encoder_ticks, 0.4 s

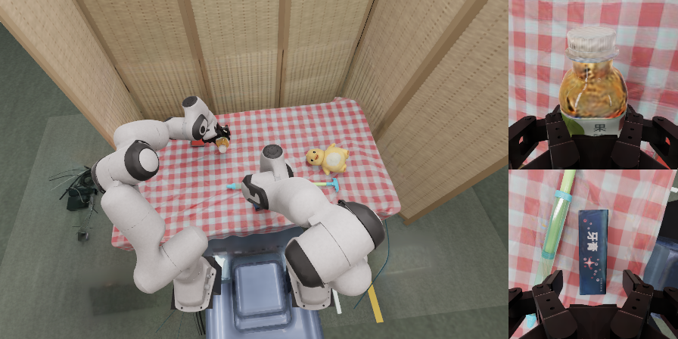R joints -7 -19 37 -162 21 144 38, 323 -87 137, -1 0 -100, -95 -33 0, 68. L joints 40 38 -48 -113 19 143 108, 626 143 102, 6 -28 -96, -19 94 -29, 53. Camera -167 -38 1245, 48 1 -88, -1 -100 -2
1971,1829,2470,210,2283,3688,2478,68,2502,2485,1500,762,2264,3675,3278,53

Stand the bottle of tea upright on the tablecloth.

1971,1829,2471,210,2283,3688,2478,68,2508,2558,1465,850,2115,3512,3230,13
